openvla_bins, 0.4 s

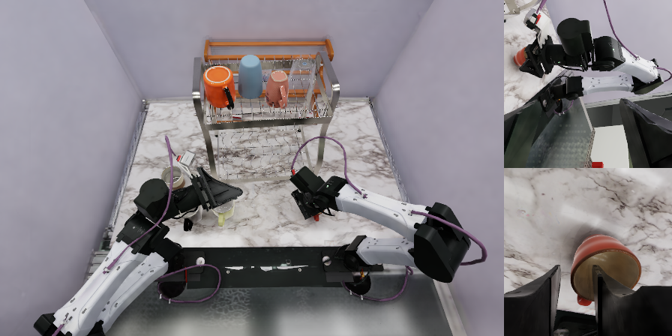R 207 154 845, -2 21 98, 88 -46 12, 33. L -49 65 617, 88 -39 28, 21 -23 -95, 87. Camera 855, 0 -49 -87

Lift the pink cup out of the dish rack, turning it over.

128 128 128 128 128 128 103 128 128 128 128 128 128 255
